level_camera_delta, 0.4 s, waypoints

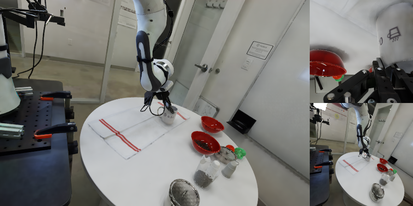R 228 397 788, 70 71 3, -4 0 100, 9. Camera 494, 13 42 90, 96 -28 0

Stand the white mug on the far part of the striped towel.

R498504498499500501540
